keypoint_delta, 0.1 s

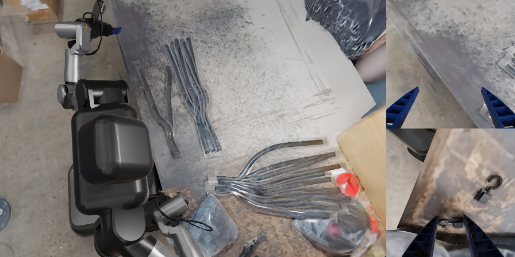R -61 1241 -56, 7 100 -6, 67 0 74, 41. L -417 1041 843, 25 71 66, 93 1 -36, 102. Camera 1254, 0 96 28, 100 0 0

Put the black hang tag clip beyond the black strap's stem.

R502500501505500505495500493 L500500500500500500500500500
